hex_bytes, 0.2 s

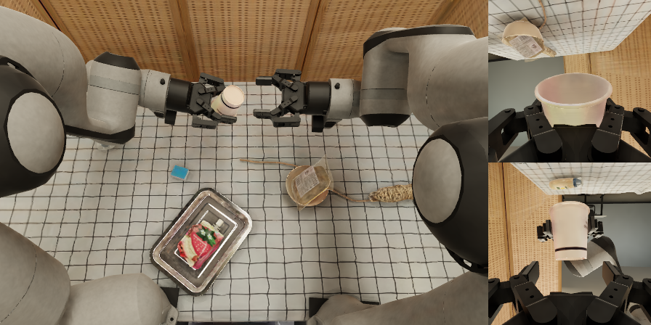R 36 610 413, -99 7 8, -8 0 -100, 78. L -24 661 418, 97 24 -8, 10 -7 99, 59. Camera 866, 1 93 38, 100 -1 0

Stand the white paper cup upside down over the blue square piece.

8008008008008008001517FB7FD801800800800502
